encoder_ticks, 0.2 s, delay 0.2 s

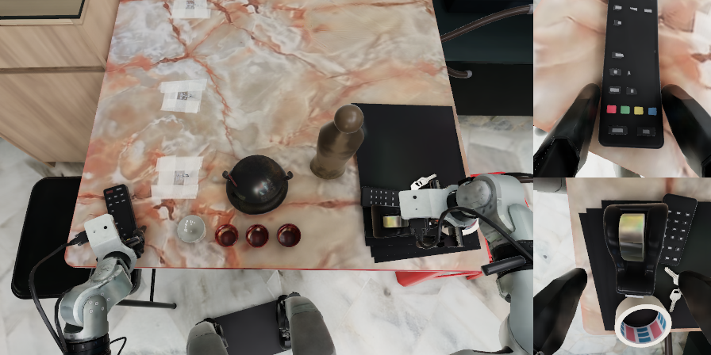R joints -53 -98 66 23 29 -8 74, 229 -358 447, 8 11 -99, 97 -25 5, 74. L joints -29 37 -6 3 -72 61 42, 364 214 350, 63 9 -77, 15 -99 1, 51. Camera 144 -33 1080, 35 -9 -93, -25 -97 0
1448,928,2796,2311,2380,1962,2891,74,1714,2469,1976,2079,1231,2744,2531,51

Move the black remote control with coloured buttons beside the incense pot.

1447,925,2792,2312,2385,1961,2893,75,1699,2471,2002,2057,1186,2790,2583,10
